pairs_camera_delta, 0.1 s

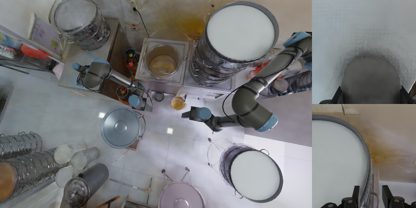R 906 -442 645, 13 -61 78, 99 9 -10, 35. L -800 -341 1348, 10 14 98, 96 -28 -6, 74. Camera 1308, -10 -14 -99

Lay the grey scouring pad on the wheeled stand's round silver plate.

R: grip=-1 | L: position x=+4 y=+24 z=-41 rotation rx=+0.1 ry=-0.4 rz=+0.0 grip=-41
